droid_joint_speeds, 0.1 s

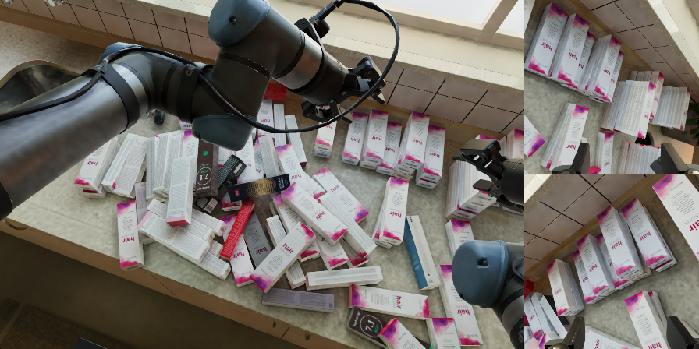R joints -77 -91 -120 -22 102 44, 587 -252 252, 55 31 -77, -30 -79 -53, 71. L joints -93 -99 -102 -40 51 -39, 605 -32 321, 37 -65 -67, 27 -61 74, 62. Camera 153 11 791, 47 16 -87, 33 -94 1

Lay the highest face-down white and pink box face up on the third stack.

[-0.09, -0.10, 0.35, -0.47, 0.50, 0.39, 0.20, 0.00, 0.00, 0.00, 0.00, 0.00, 0.00, 0.29]
